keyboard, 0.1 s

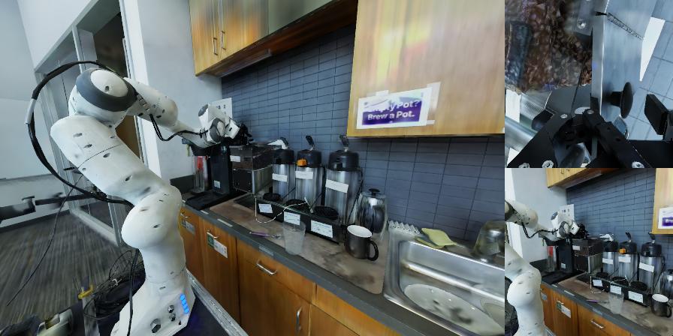R -16 14 990, 61 42 68, 9 -88 46, 50. Camera 625, 0 19 98, 100 2 0

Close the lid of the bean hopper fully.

> x1
